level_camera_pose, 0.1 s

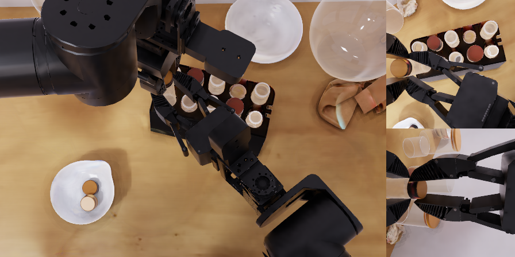R -46 705 254, -63 17 76, 77 0 64, 28. L -48 664 256, 0 100 -1, -46 -1 -89, 28. Camera 858, 0 97 25, 100 0 0
R488676314437517576577500564028 L488666314500600499454499411028

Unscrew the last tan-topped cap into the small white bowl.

R488677313437517575577500564000 L488664314500600500484500401000
